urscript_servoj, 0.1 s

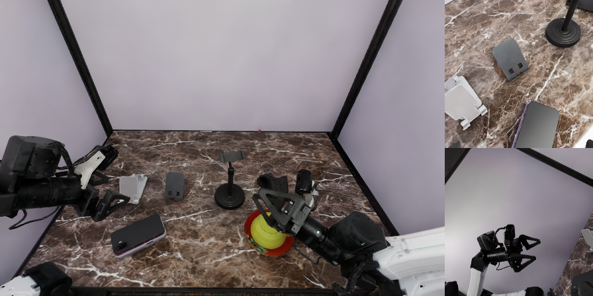R joints 75 70 15 73 13 60, 145 -84 268, 51 81 29, 50 -1 -86, 94. L joints -29 41 52 -54 7 8, 189 272 231, 57 -46 -68, -64 -77 -2, 94. Camera -144 5 660, 76 0 -65, 0 -100 1
servoj([1.3133, 1.2241, 0.2543, 1.2716, 0.2243, 1.0484]) # right
rq_move(3) # right
servoj([-0.5119, 0.7158, 0.9157, -0.9458, 0.1181, 0.1458]) # left
rq_move(2) # left

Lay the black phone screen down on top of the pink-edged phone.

rq_move(0) # right
servoj([-0.5078, 0.7176, 0.8925, -0.8784, 0.1462, 0.1336]) # left
rq_move(0) # left
